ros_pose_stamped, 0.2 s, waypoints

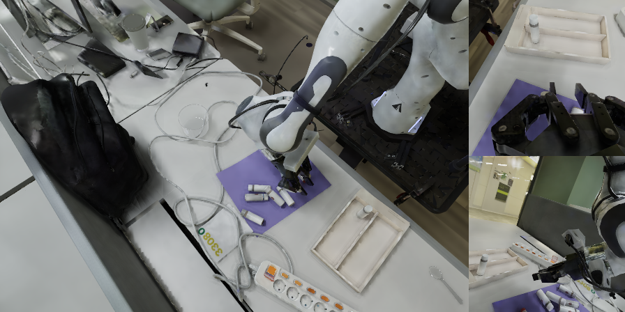R 449 -21 102, -16 70 -70, 97 23 0, 36. Camera 835 95 983, -29 -35 -89, -75 66 -1
pose: {position: {x: 0.4490, y: -0.0215, z: 0.1016}, orientation: {x: -0.572, y: -0.722, z: -0.242, w: 0.305}}
gripper: {position: 0.0363}

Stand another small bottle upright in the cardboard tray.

pose: {position: {x: 0.4692, y: -0.0527, z: 0.1094}, orientation: {x: -0.600, y: -0.728, z: -0.204, w: 0.261}}
gripper: {position: 0.0361}
